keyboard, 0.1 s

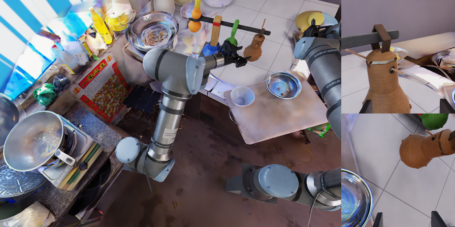R 541 693 628, -19 86 48, 1 -48 88, 60. L 334 781 706, 90 21 39, 39 4 -92, 79. Camera 973, -10 91 41, 99 11 0

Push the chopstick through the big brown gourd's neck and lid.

R> x1 L> r1 s1
